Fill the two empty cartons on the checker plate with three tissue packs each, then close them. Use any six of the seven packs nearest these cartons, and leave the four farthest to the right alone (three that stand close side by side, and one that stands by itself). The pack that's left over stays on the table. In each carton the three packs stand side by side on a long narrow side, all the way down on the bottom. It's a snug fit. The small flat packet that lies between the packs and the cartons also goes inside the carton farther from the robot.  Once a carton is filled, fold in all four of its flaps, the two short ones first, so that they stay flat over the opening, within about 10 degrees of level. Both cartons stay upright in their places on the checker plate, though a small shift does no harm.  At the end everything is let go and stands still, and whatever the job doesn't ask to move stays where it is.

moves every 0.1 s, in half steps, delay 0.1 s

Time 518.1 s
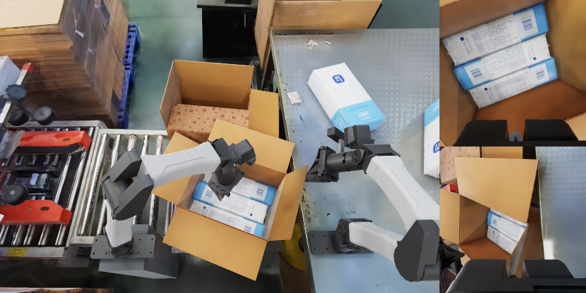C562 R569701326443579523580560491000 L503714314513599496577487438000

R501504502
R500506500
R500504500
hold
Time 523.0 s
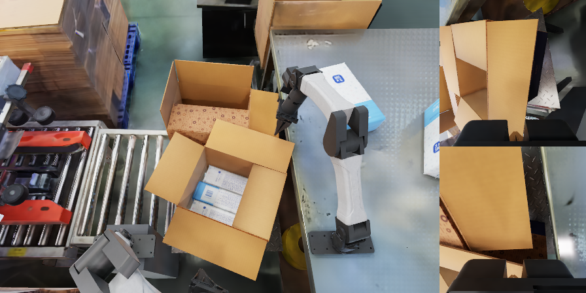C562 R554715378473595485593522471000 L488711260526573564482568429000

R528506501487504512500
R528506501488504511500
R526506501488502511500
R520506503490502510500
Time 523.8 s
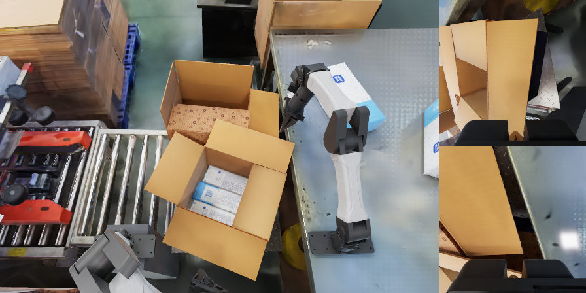C562 R560716381468593481591524465000 L488711260526573564482569429000

R509506496494500509500
R504506495494498509500
R502506493494498509500
R504506495496498508500
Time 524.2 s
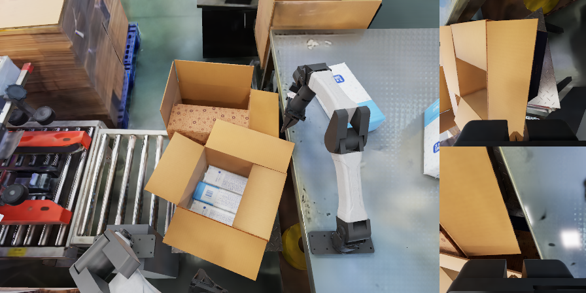C562 R560716381468593481590524464000 L488711260526573564482569429000

R505506494496498508500
R505506494495498506500
R505508494495500504500
R502508493
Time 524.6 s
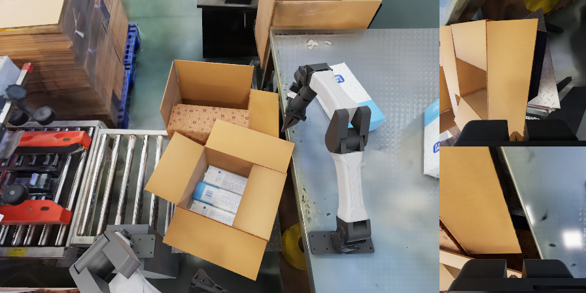C562 R561716381465591480590527465000 L488711260526573564482569429000

R499504496
R499502496
hold
hold
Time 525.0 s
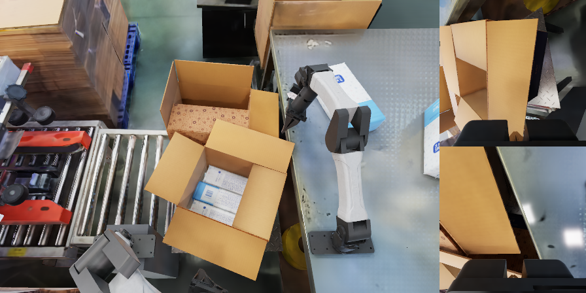C562 R561716381465591479590527465000 L488711260526573564482569429000

hold
hold
hold
L501502524496488511500
L500506553490478520500
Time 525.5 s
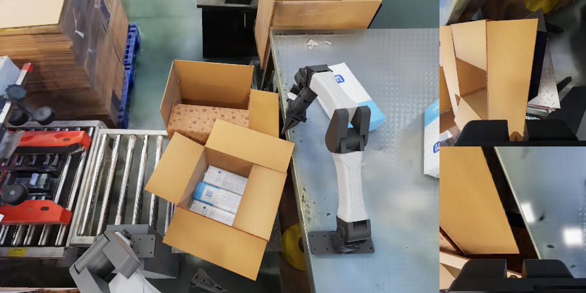C562 R561717380465591478590526464000 L488711260525573564482568429000

L497506572482470529500
L492506579477468535500
L486506568471472535500
L483504558467474533500
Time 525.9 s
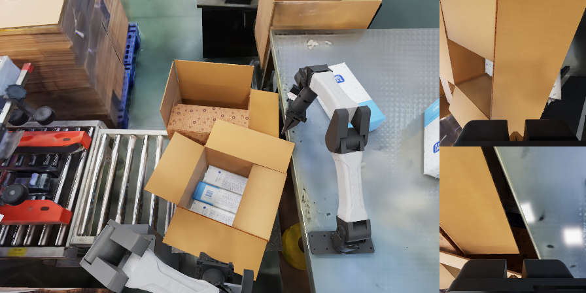C562 R561717380465591478590526464000 L488712273505578563489563423000

L484502552462474529500
L484500552459474526500
L486498551456474521500
L486496548455476517500
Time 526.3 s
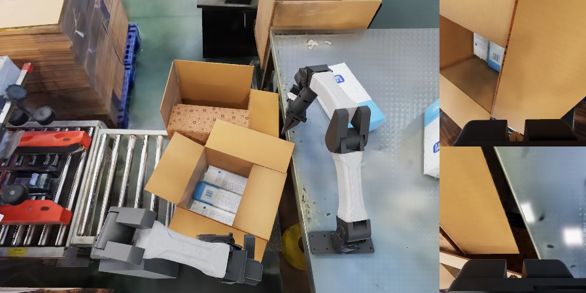C562 R561717380465591478590526464000 L484713286483585550497550413000

L484496545453476511500
L485494544450476507500
L484492542451476502500
L485490544450476497500
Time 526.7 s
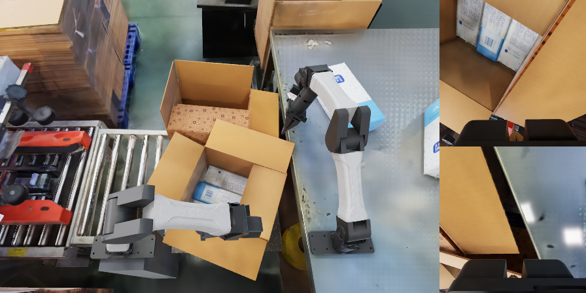C562 R561717380465591478590526464000 L480714297469591528511533406000

L484490542451476492500
L484488542452476489500
L486488541454478482500
L486486541456478478500
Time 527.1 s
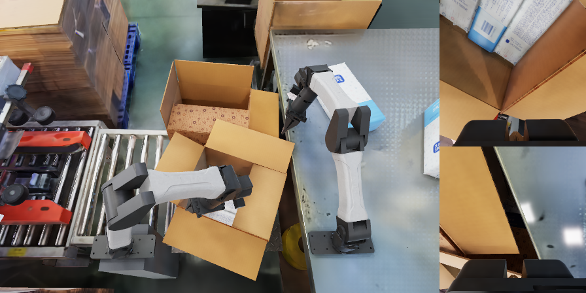C562 R561717380465591478590526464000 L474713306467594503528513405000

L485486539457478473500
L486484541460476470500
L485484544463476465500
L485482544467476463500
